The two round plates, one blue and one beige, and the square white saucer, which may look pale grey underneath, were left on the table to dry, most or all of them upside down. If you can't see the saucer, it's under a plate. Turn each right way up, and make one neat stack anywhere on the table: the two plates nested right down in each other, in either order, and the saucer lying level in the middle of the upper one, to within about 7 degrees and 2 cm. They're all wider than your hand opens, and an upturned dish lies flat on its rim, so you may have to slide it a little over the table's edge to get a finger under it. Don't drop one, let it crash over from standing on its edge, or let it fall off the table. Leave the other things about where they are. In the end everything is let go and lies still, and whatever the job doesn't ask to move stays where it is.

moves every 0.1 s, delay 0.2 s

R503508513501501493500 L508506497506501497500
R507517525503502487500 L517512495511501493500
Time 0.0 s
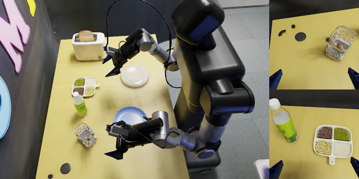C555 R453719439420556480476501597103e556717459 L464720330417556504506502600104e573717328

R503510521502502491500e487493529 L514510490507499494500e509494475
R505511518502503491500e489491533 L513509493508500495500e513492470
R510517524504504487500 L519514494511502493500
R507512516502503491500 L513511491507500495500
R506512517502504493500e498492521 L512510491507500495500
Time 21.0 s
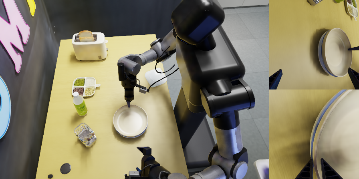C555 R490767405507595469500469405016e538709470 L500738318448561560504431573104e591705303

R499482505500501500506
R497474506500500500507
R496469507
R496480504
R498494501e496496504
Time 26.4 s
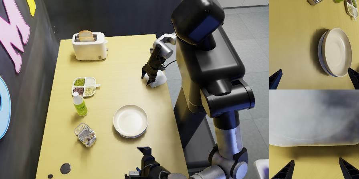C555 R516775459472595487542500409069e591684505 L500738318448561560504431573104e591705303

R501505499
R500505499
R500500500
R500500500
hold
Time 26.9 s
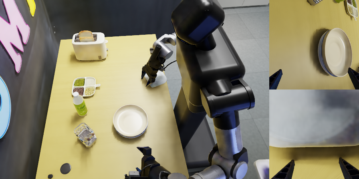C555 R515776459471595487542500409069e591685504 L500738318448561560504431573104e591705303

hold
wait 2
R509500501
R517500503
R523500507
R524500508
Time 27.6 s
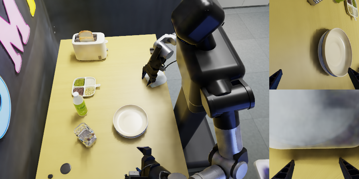C555 R518776459472595487542500409069e592683504 L500738318448561560504431573104e591705303

R525500508
R526501508e523483494
R519500507e519487494
R513500505
R505493502
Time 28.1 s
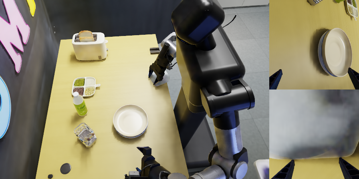C555 R529776462472595487542500409069e601675504 L500738318448561560504431573104e591705303

R501488501500499501500
R501485503501496504500
R505484506501493506500
R512487511503490508500
R516491515504487510500
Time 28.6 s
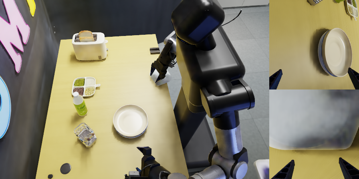C555 R532771463469594486546502411069e605669504 L500738318448561560504431573104e591705303

R520494514505487510494
R520496514506488510494
R521496512506488511493
R521496513507488511500
R522497512507490511495
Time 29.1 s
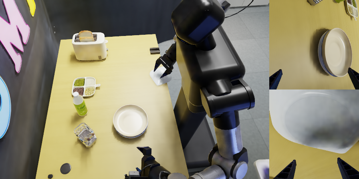C555 R539766469453587484563520425063e613654501 L500738318448561560504431573104e591705303

R522498510508490511500
R523499510509490511500
R522498510508490512500
R522499510509491511494
R523500509510491511494
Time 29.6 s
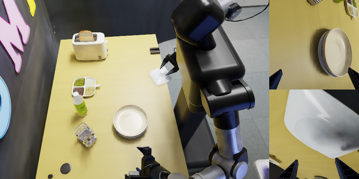C555 R549763473438577484570545444058e623651489 L500738318448561560504431573104e591705303

R522499508510491512495
R522500509510492512500e507512484
R520501508510492512495e504515487
R520503505510492512500
R517503506511493512500
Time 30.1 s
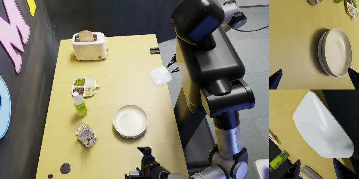C555 R559762476424563484565569467050e629656477 L500738318448561560504431573104e591705303

R516504506511493512500
R513505505511493512500
R511506505511493512500
R506508504510494512500
R504511503510495511500
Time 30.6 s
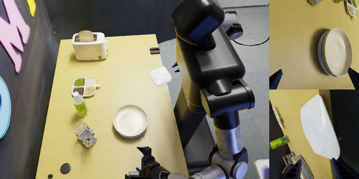C555 R567763477413547483549587492047e629668471 L500738318448561560504431573104e591705303

R501513501506498507500
R500512501502500503500
R499509501501500502500e490513508
R500507501501500502500e491510509
R501507497
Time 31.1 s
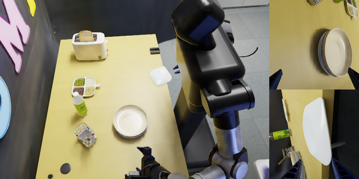C555 R568768478408536483536593505047e623682471 L500738318448561560504431573104e591705303

R500507498500499501500
R499506499
R500507499501499502500
R501504499
R501502499
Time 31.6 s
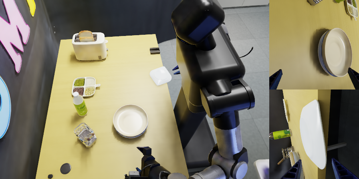C555 R567771478408534482533594506047e619686473 L500738318448561560504431573104e591705303

R501500499
hold
R489504497
R477508494
R474506493
R478504493
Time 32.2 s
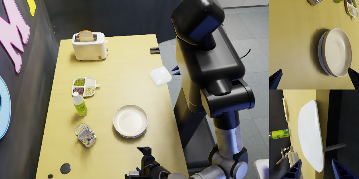C555 R564773478408534483533594507047e618688473 L500738318448561560504431573104e591705303

R487495495499500501500
R494487497498500502500
R498475499498500506484
R496465499498500510484
R493466499498500510468e505489506
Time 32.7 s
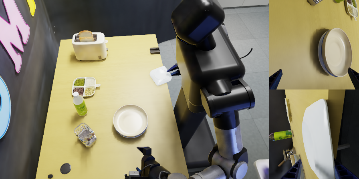C555 R557770476407530482530595505044e619687473 L500738318448561560504431573104e591705303

R490471499498500509475e503491507
R491481495498499506480
R493488497500500504492
R494488498500500501495
R494486499
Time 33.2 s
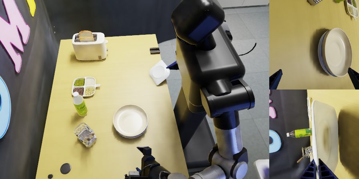C555 R552756475403515481515599503005e621682474 L500738318448561560504431573104e591705303

R491475498
R486465498
R491475499
R497490499
hold
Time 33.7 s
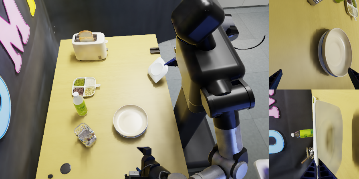C555 R548746474403516481516599503004e626673474 L500738318448561560504431573104e591705303

hold
hold
R493499494494500496497
R486499487488499491497
R483497482486499489497
R483497482485499489497
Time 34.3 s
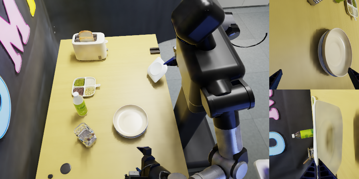C555 R545745473404519480520598497004e627670475 L500738318448561560504431573104e591705303

R483496481485498490497
R483496481486498489497
R484495481486499489497
R484494480485499489497
R485494480485499489497
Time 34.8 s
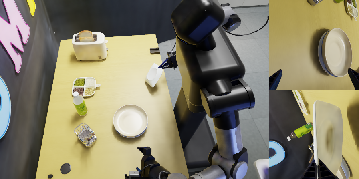C555 R536745465410533472541587472004e625662484 L500738318448561560504431573104e591705303

R485494480486499489497
R484494479486499489497
R483493478486499489497
R484494477486499489497
R485494477486500488497
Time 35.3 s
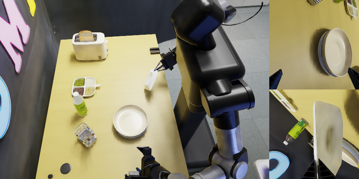C555 R528743455418543461558565451004e618657495 L500738318448561560504431573104e591705303

R485494477487500488497
R484493476487499488497
R484493476488500487497
R485493476488500487497
R485493474488500487497
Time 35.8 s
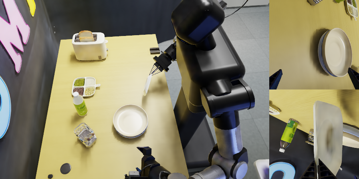C555 R520741444429551450569536438004e607658505 L500738318448561560504431573104e591705303

R484495474489500487497
R484494474489501486497
R485495474490501486497
R485495473490501486497
R485496474490501485497
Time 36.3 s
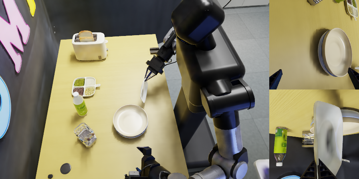C555 R512739432443557441573502431004e593662513 L500738318448561560504431573104e591705303

R485497474491501485497
R485498474492501485497
R485498473493501485497
R484500474494502485497e477531491
R485500475494502485497e478533487
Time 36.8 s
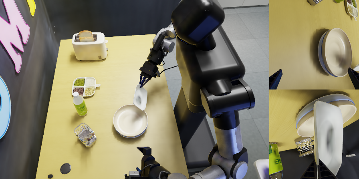C555 R505739419458561433566469431004e578672515 L500738318448561560504431573104e591705303

R485501476494502484497
R485503477495503484497
R486504477495503484497
R487505478496502483497
R487507480497502483497
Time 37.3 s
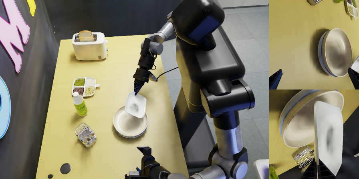C555 R498740407474564427548443433004e564687509 L500738318448561560504431573104e591705303

R488508481497503483497e474518479
R490510483498503483497e476517478
R491511486498502482497
R493512488498502482497
R494515491500502483497
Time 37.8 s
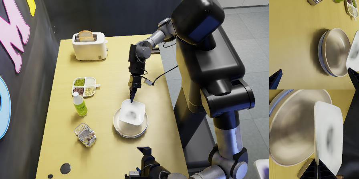C555 R493744397492565424523427435004e549696499 L500738318448561560504431573104e591705303

R496515494500501484497
R497510497500501490497
R498509499500501495497
R501508498500500496497
R500508499500500497497
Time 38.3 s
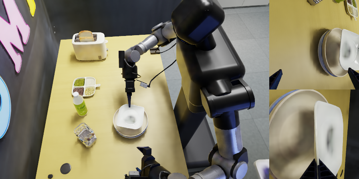C555 R491751394507564423502423436004e540698492 L500738318448561560504431573104e591705303

R500506499500500497497
R500506499
R500505499500499498497
R500505499499499497497
R500504499
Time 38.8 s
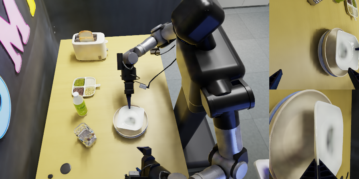C555 R491754394510564424498423436004e539699490 L500738318448561560504431573104e591705303

R500502499
hold
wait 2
R501502499
R500505499500501500497
R500507499
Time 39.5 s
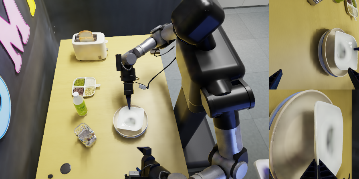C555 R491756394512563423496423436004e538700489 L500738318448561560504431573104e591705303

R501507500
R501507500
R500507500
R500507500
R500506500500501500497
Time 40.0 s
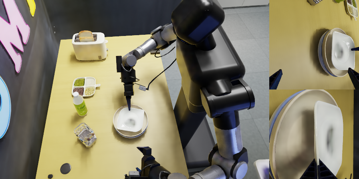C555 R491759393511563423496423436004e539701488 L500738318448561560504431573104e591705303

R501506500
R501507500
R500507500
R500504500
R501504500500501500497
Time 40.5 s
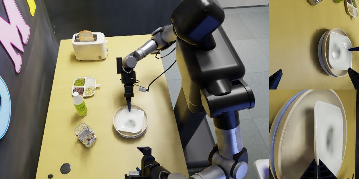C555 R491762393510563423496423436004e540702487 L500738318448561560504431573104e591705303

R501505500
R501504500
hold
hold
hold
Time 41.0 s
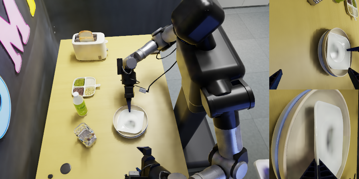C555 R491764393510563423495423436004e540703486 L500738318448561560504431573104e591705303

hold
R500498498500500500514
R500495496500500500511
R499494496503500500515
R499496498506500501508
R500499500511499502500
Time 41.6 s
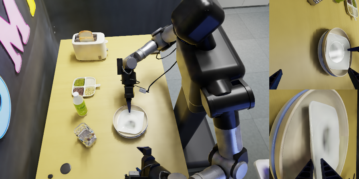C555 R491763392510564423494424436016e539702486 L500738318448561560504431573104e591705303

R501502502515499502500
R500502502516499503500
R500502503516499503500
R500496504511499502500e495503491
R500490504505499502500e502505494
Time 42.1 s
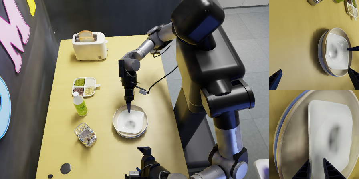C555 R490764393507580441496441419021e533699486 L500738318448561560504431573104e591705303

R498482509
R497475513
R496467517501501500507
R496461518501501500507e503498505
R496476510e506505499
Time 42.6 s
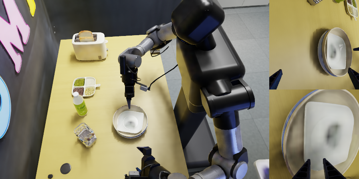C555 R491755398507585447497447415023e532698486 L500738318448561560504431573104e591705303

R497493502
R499501502
R499501502
hold
hold
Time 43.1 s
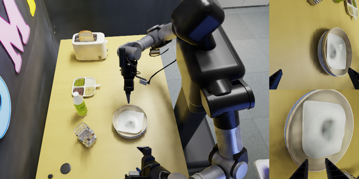C555 R490747401507585448497448415027e532698487 L500738318448561560504431573104e591705303

hold
hold
hold
hold
hold
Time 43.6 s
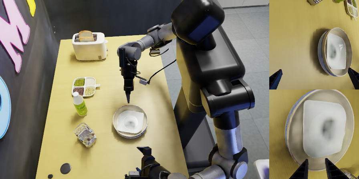C555 R490747401506585448497448415027e533698487 L500738318448561560504431573104e591705303

hold
hold
hold
hold
hold
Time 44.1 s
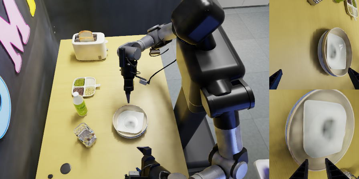C555 R490747401506585448497448415027e533698487 L500738318448561560504431573104e591705303

done
